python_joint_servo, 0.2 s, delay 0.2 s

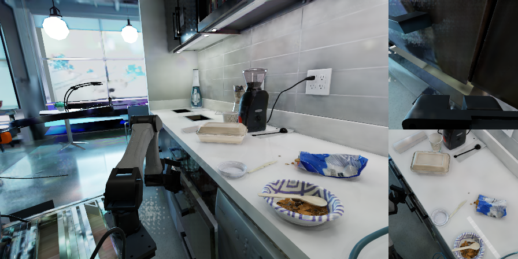R joints 52 155 64 61 34 17, 362 333 -247, 88 23 -42, 26 -97 2, 0. Camera -103 -444 283, 58 78 -23, 80 -60 -4
arm.servo_j([0.915, 2.714, 1.120, 1.063, 0.593, 0.292])
arm.gripper.move(0.000)

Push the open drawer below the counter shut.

arm.servo_j([0.859, 2.749, 1.172, 1.093, 0.574, 0.270])
